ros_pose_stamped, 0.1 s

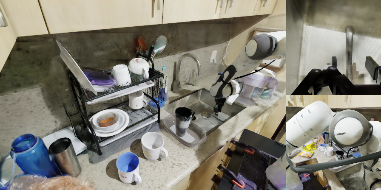R 369 -489 61, -12 -8 -99, 10 99 -10, 54. Camera 219 598 791, 56 -65 -52, -76 -65 -1
pose: {position: {x: 0.3689, y: -0.4893, z: 0.0615}, orientation: {x: -0.051, y: -0.996, z: 0.046, w: 0.058}}
gripper: {position: 0.0536}

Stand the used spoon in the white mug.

pose: {position: {x: 0.3674, y: -0.4907, z: 0.0511}, orientation: {x: -0.056, y: -0.996, z: 0.046, w: 0.058}}
gripper: {position: 0.0403}
